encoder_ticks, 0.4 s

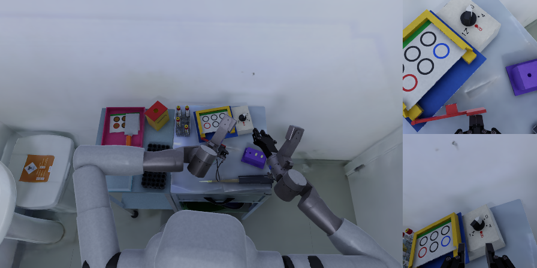R joints 1 67 -22 -131 95 3 -39, 468 -209 162, 88 25 -40, 2 -87 -49, 27. L joints -85 19 96 -106 -130 26 62, 428 -70 102, 48 -31 -82, -55 -83 0, 0. Camera 30 -1 1134, 40 1 -92, 2 -100 0
2065,2810,1799,555,3131,2086,1599,27,1082,2265,3145,842,572,2342,2759,0

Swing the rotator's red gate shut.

2065,2810,1799,555,3131,2086,1599,28,1077,2232,3141,924,583,2374,2718,0
